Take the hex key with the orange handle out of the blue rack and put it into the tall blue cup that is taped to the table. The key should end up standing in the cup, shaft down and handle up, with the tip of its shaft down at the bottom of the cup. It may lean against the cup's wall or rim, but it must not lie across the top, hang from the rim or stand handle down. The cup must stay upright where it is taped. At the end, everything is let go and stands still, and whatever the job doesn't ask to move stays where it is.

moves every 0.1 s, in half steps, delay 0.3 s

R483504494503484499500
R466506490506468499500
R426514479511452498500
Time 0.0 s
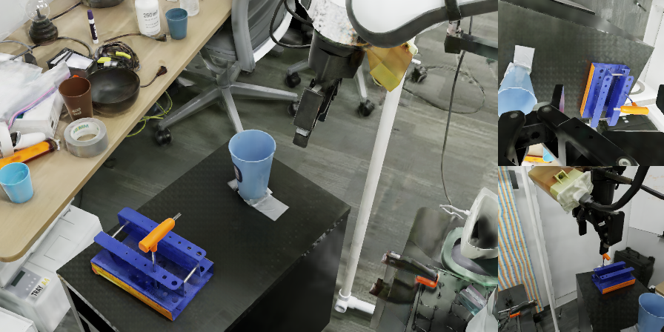C547 R524667421479597484461477411088e632572364

R391520473514442497500
R361530468515434495500
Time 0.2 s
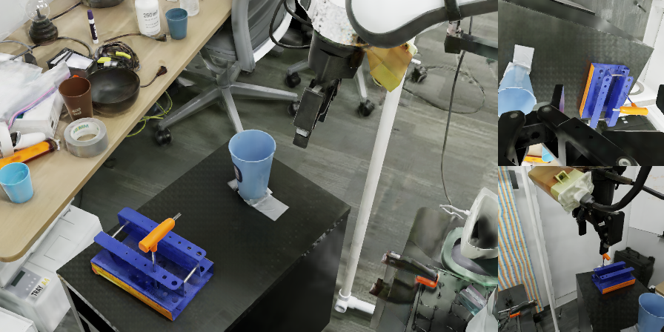C547 R524667421480597484463477410088e632572365

R346538466516428494500
R338548468516424494500
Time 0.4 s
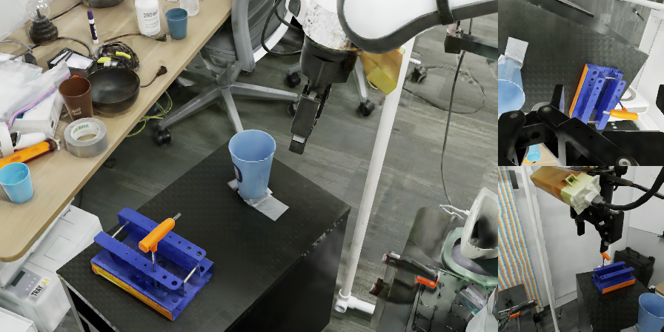C547 R520668418481597483474479406088e629571367

R334554470516422494500
R336562471516422494500
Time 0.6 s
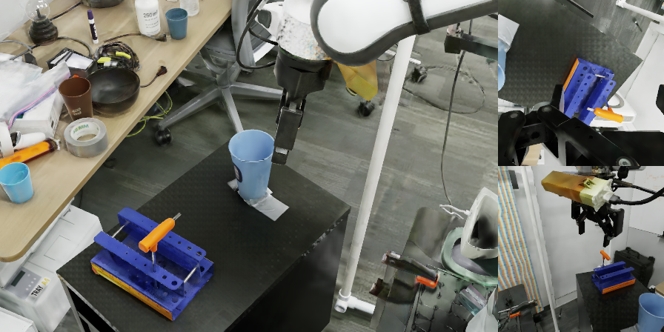C547 R511670415484598485489483402088e622569371

R336568471516422494500
R345574475516422494500
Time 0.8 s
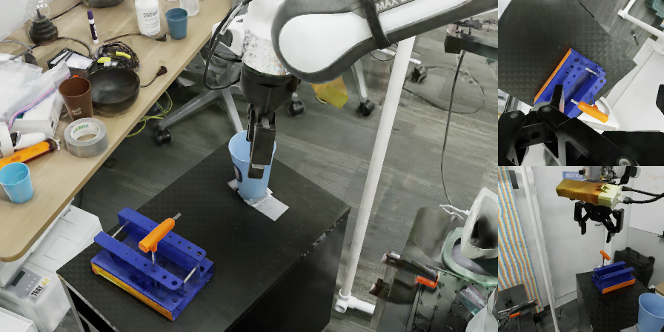C547 R501673411488598486507487401088e612568374

R355580478518422495500
R380578487517426496500
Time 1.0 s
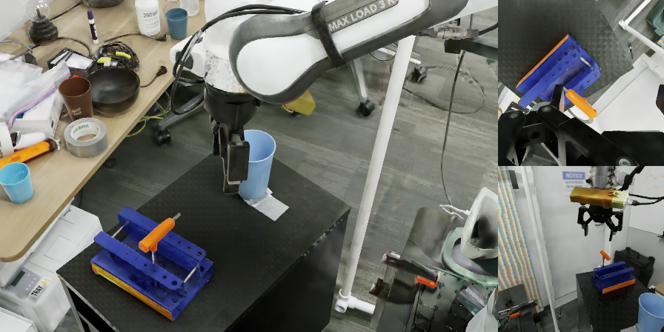C547 R490677408492599488526490404088e600568376

R398574492517428496500
R425556499515434498500
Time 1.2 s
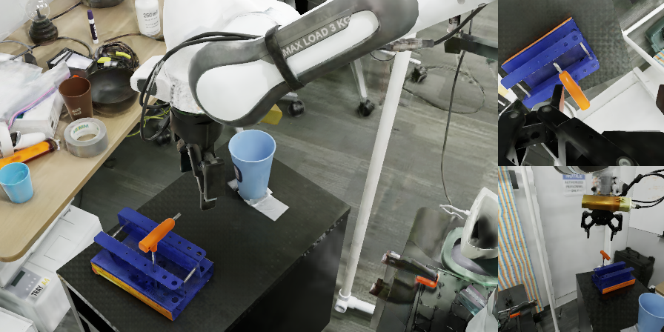C547 R480683405495599490544493410088e588570377

R443540504515438498500
R461518506510456499500
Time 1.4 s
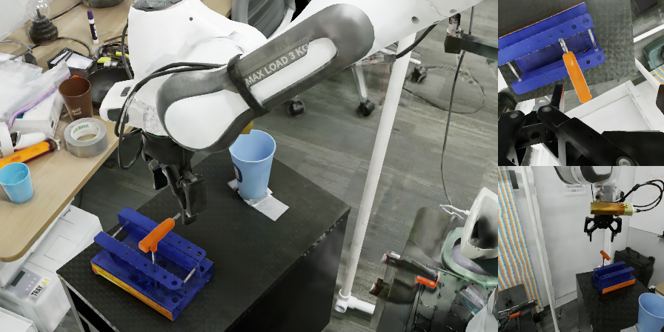C547 R472689403498600493559496420088e578573378

R475504505507474500500
R482494505504486500500
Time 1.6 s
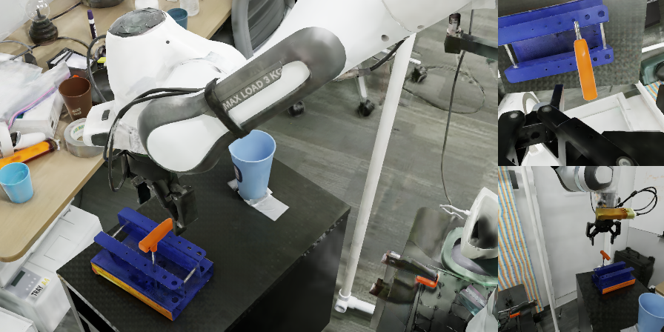C547 R468695402500600496572498430088e572576378

R487492506504492500500
R490492505502494501500
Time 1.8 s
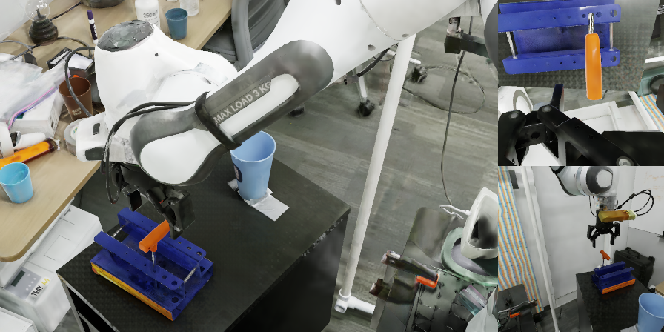C547 R465697402501600498579499439088e569577378

R491494504502494501500
R492496502
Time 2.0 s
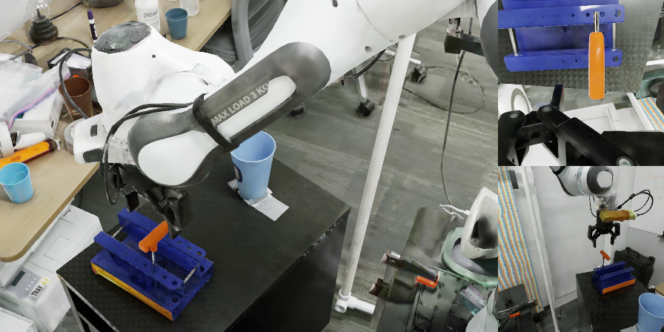C547 R465697402500600499580499440088e569578378

R494498501
hold
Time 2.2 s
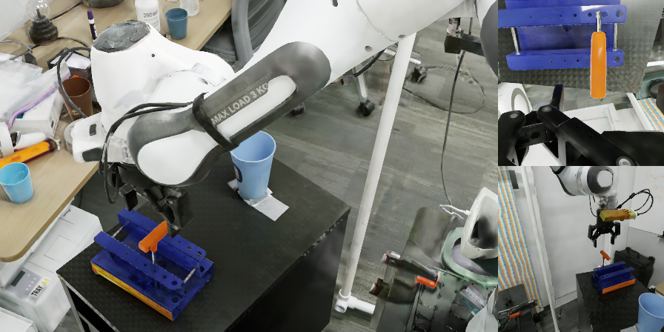C547 R464696402500600499580499441088e569578378

hold
hold
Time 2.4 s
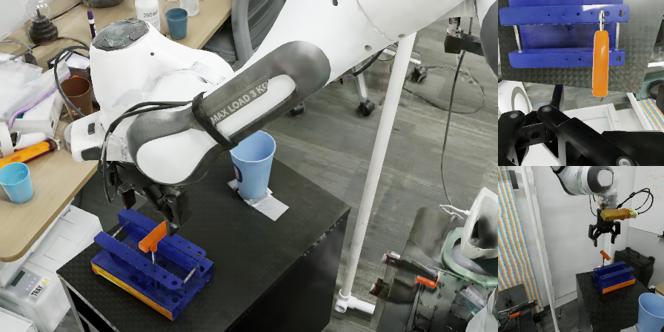C547 R464696403500600500581500442088e569578378

hold
hold
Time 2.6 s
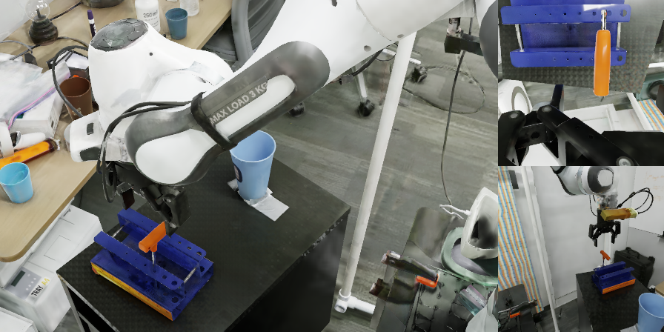C547 R463696403500600500581500442088e568578378

hold
hold
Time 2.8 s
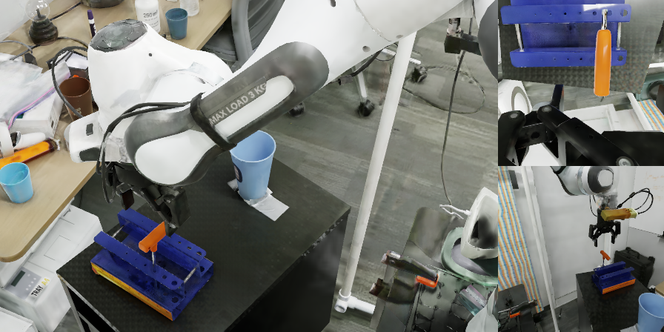C547 R463696403500600500581500442088e568578378

R502514501
R502528501
R502546501
R501556503500498500500
R498556503
R498552503
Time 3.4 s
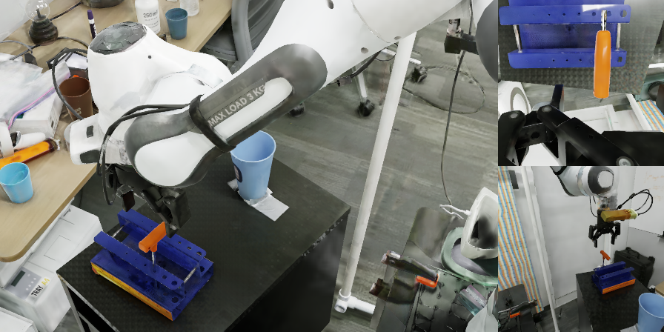C547 R464698403501600500582499442088e567578378

R498540503
R499528502
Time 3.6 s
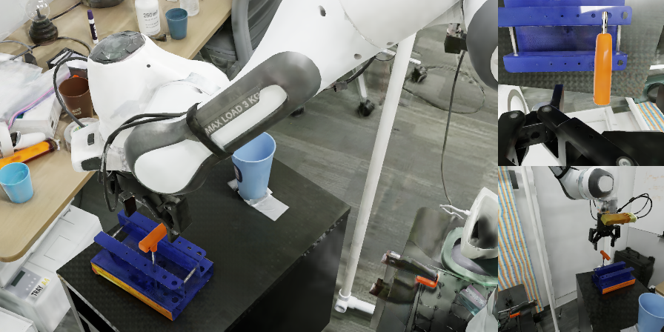C547 R464702403502600500582498443088e565580378

R499516502500500504460
R500510500500500504460
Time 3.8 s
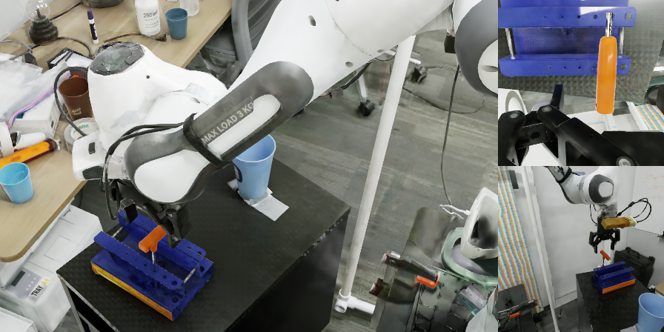C547 R464705403502600500582498443088e564581379

R500504500500500504460
R500504500500500504460
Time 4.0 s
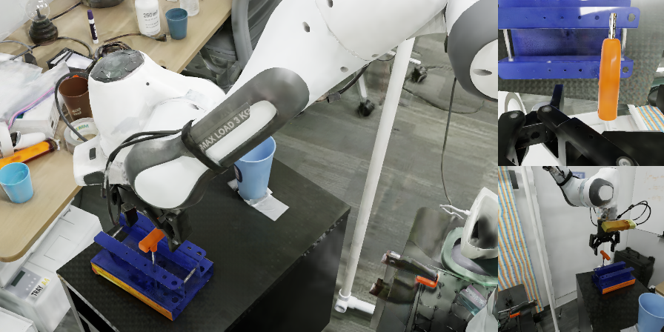C547 R464707403502600500582498443087e562581379

R502504501500500504460
R502504501500500504460
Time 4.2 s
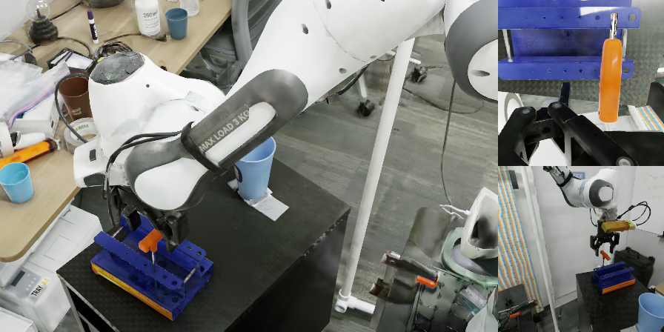C547 R464708403502600500582498443071e562582379

R502504501500500504460
R504502500499500502460
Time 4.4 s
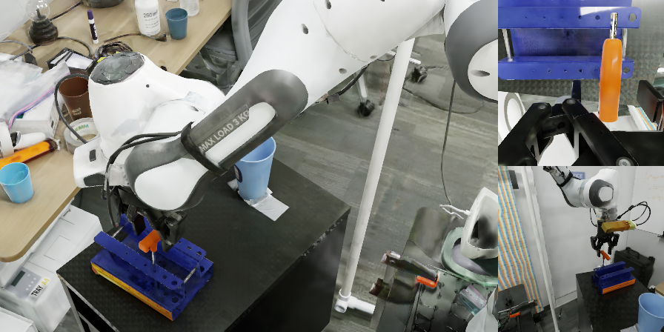C547 R463708403502600500582499443049e562582379

R504500498499500502469
R504496498499500502478
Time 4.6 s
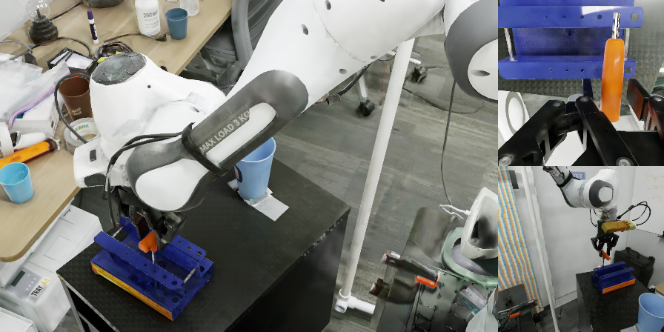C547 R463708403501600500582499443035e562582379

R504496498499502502481
R502496497499502502481
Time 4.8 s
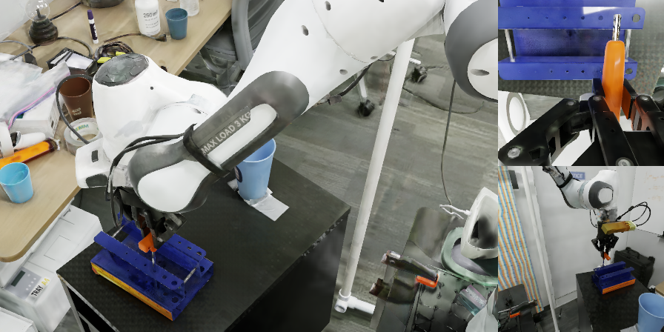C547 R463709403501600500583500444020e562582379

R503482499499502502481
R504466500
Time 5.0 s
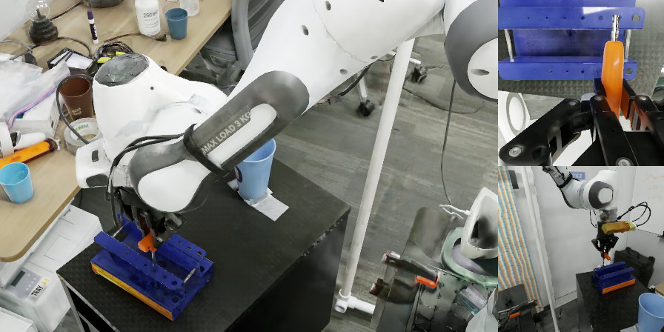C547 R463709403501600500583500444019e562582379

R506442502
R508422503
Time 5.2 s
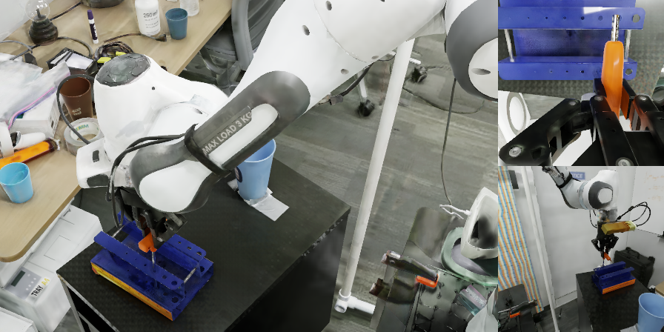C547 R463709403500600500583500444019e562581379

R512406503
R514400504
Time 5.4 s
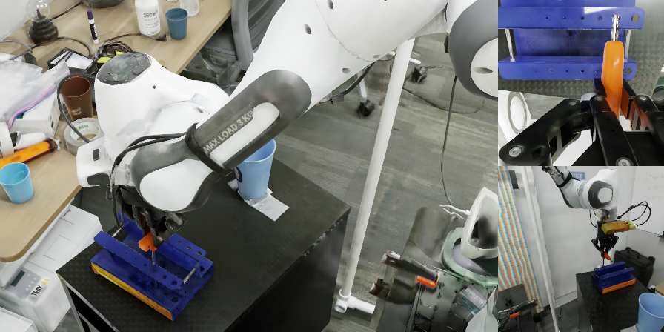C547 R463708404500600500583501443019e563581379

R514398504
R515398507
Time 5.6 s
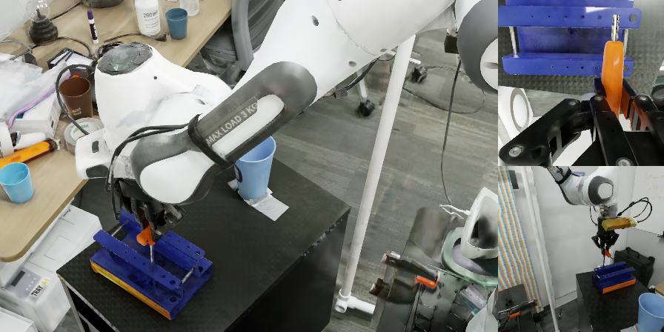C547 R463703404499600500582501443019e565580379

R515382510500500493490
R516366512500498493490
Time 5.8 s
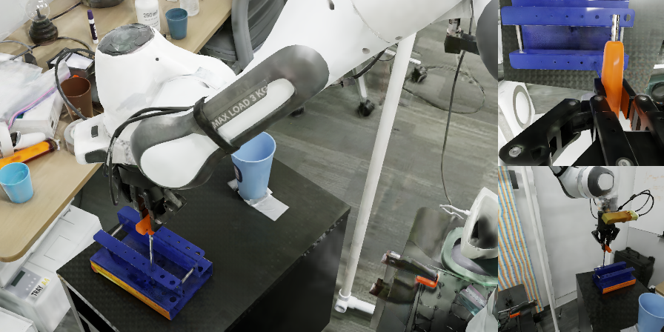C547 R464696404498600500582502443019e569577378

R536362544502498494490
R553364577
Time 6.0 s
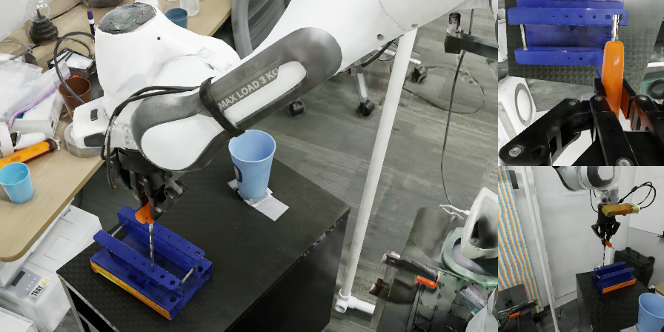C547 R465688404498600499582502443019e573575378

R580400616
R596432640
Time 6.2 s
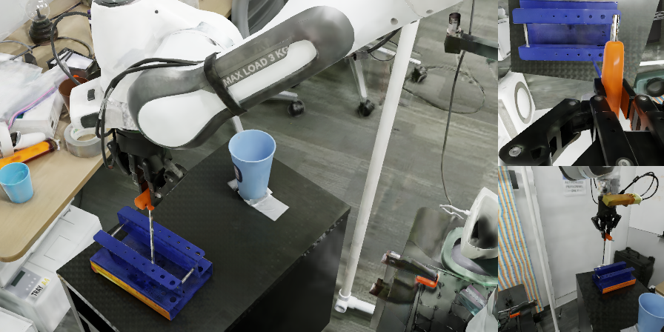C547 R465681405498600499582501443019e576574378

R606468651502500494490
R611494649502500494490
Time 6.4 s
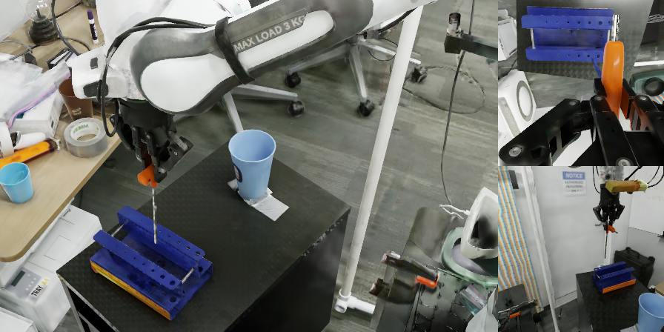C547 R468671410498600499582501443019e581572378

R612506645502500494490
R609508641502498494490
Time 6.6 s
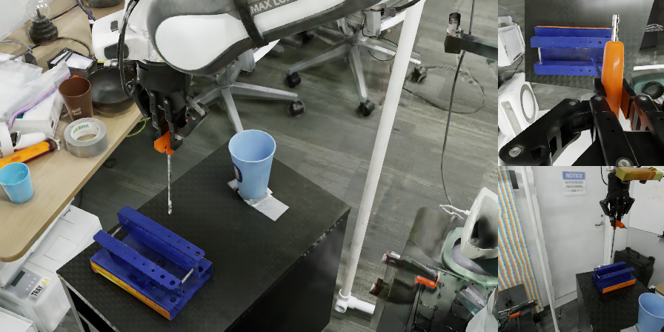C547 R476665424497600499582502443019e586571379

R603506637
R597504633
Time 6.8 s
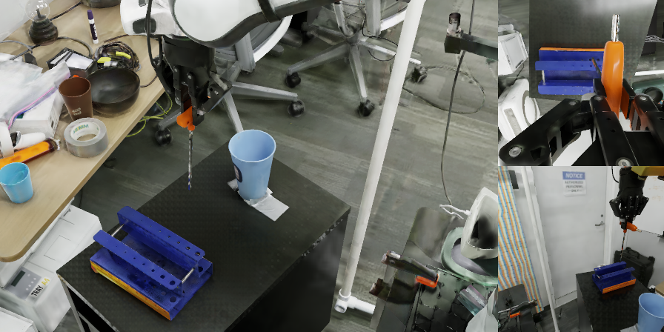C547 R482666433498600499582501443019e588571381

R584502618
R571500605
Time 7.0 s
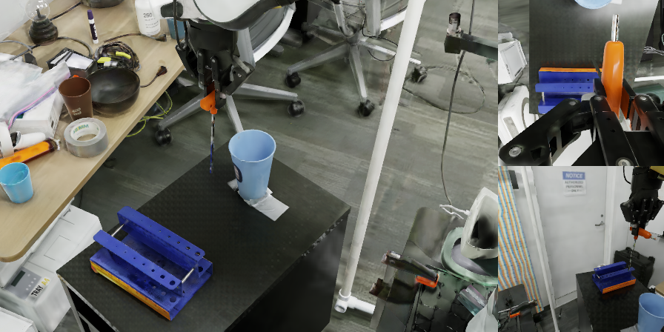C547 R490667444499600499582500442019e590570382

R550500577
R532500558
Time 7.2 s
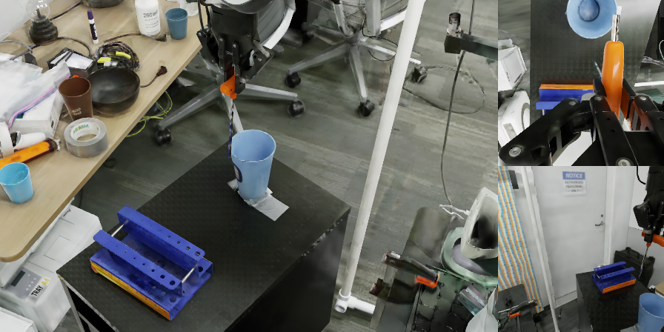C547 R500668456499600499582500443019e591570384

R512500536
R500500522
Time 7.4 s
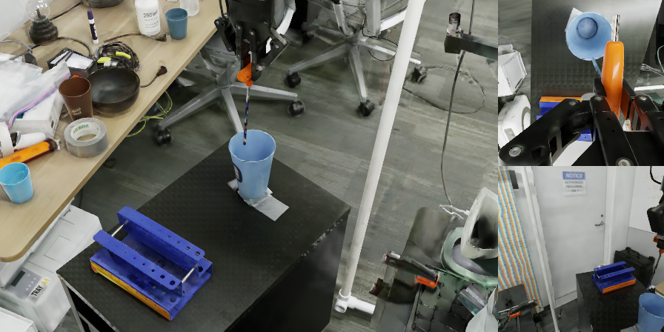C547 R504668461499600499582500443019e592570385

R495500516
R493500515
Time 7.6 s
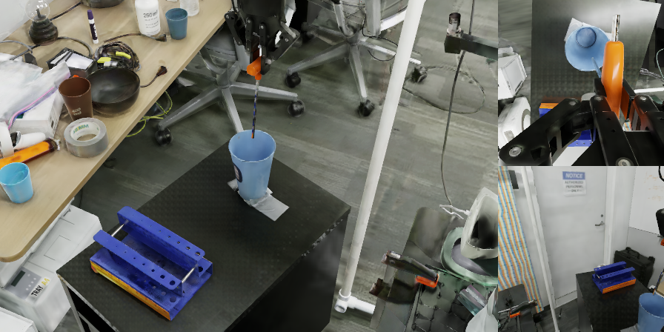C547 R508668465499600499582500443019e592570385

R493498515
R493498515
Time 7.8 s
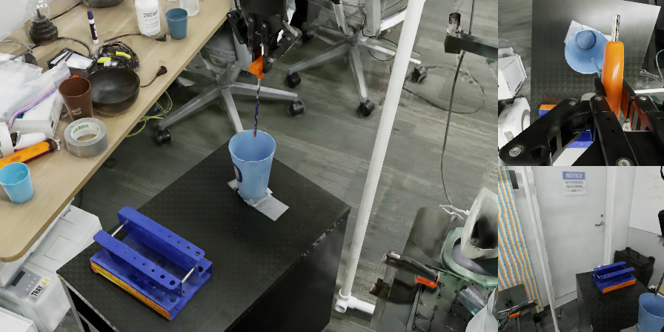C547 R508668465499600499582500443019e592570385

R494498513
R495498511
R497498508
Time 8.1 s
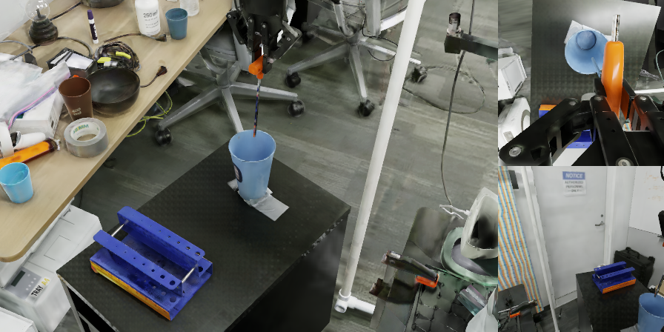C547 R508668466499600499582500443019e592571386

hold
hold
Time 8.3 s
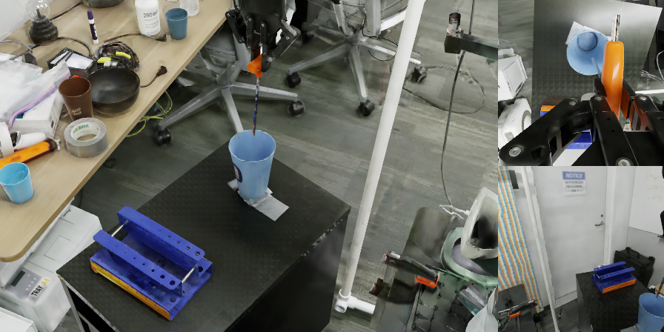C547 R507668466499600500582500443019e591571386

R505498496
R505498496
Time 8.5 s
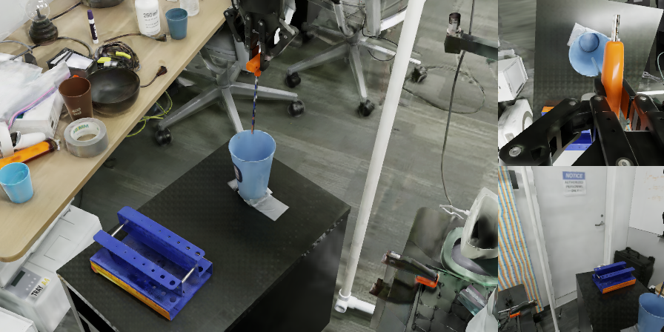C547 R506668467499600500582501443019e590571386

R506498494
R503498495
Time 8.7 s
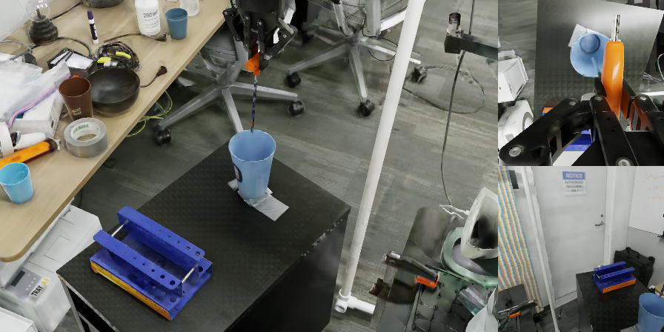C547 R506668468500600501582501443019e590571386

R503498495
R502498497
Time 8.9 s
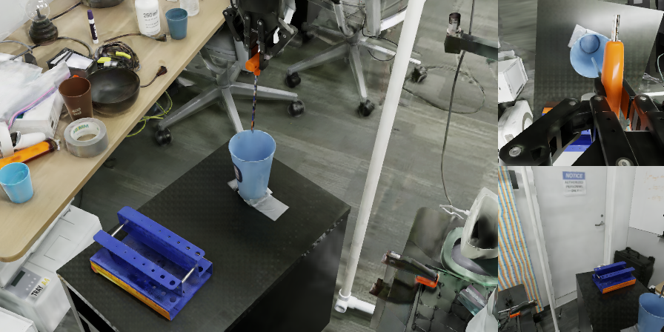C547 R506668468500600501583500444019e590571386

R502498497
hold
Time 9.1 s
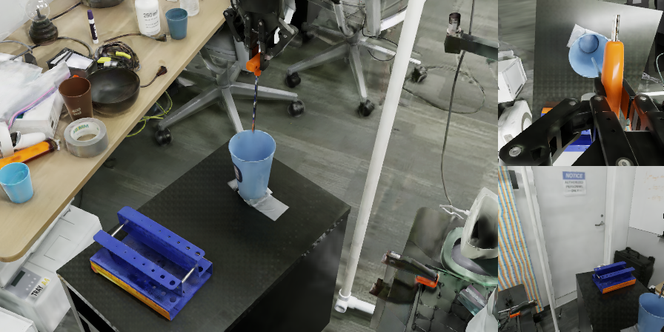C547 R507668467500600500583500444019e590571386

hold
hold
